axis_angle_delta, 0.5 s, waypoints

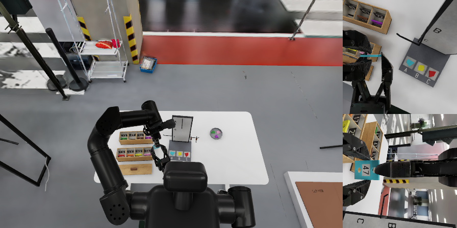R 421 156 149, 90 41 -13, 41 -91 -2, 44. L 417 154 189, 0 0 -100, -91 -41 0, 18. Camera -123 37 1324, 57 2 -82, 4 -100 0

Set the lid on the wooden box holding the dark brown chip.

right rotation: 0.31 -0.07 0.95 0.1; gripper: 0.0
left position: -0.1 0.1 1.3; gripper: 2.1
